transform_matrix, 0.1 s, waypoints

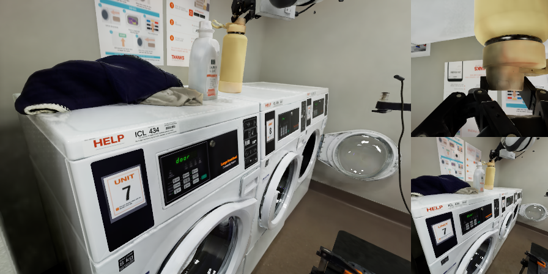R 661 -254 300, 81 -38 -45, 42 91 0, 40. Camera 207 445 136, 60 -73 -34, -76 -65 6
matrix: -0.411 0.422 0.808 0.661 0.189 0.907 -0.377 -0.254 -0.892 -0.002 -0.452 0.300; gripper: 0.040

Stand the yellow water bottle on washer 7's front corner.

matrix: -0.416 0.408 0.813 0.646 0.187 0.913 -0.363 -0.220 -0.890 0.001 -0.456 0.274; gripper: 0.001
